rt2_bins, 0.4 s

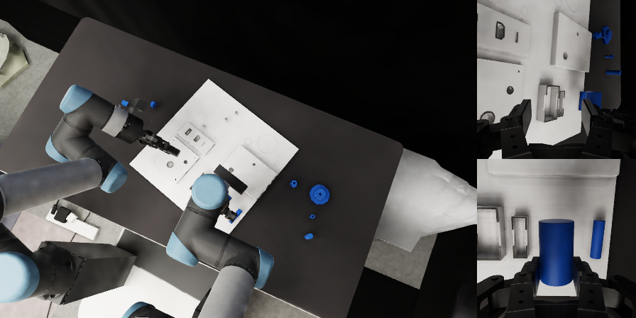R 359 -130 82, 0 0 -100, -27 -96 0, 30. L 451 55 122, 1 -80 -60, -10 -60 80, 48. Camera 269 -231 1130, 22 9 -97, 39 -92 0

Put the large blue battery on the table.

0 128 128 128 128 128 128 254 123 124 130 126 135 131 110
